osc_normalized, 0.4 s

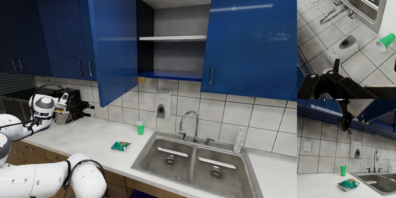R 377 264 410, 66 -65 -39, 13 60 -79, 87. Camera -361 -432 824, 88 34 -32, 36 -93 0

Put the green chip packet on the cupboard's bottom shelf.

[0.156, 0.120, -0.213, -0.088, 0.163, 0.127, -1.00]
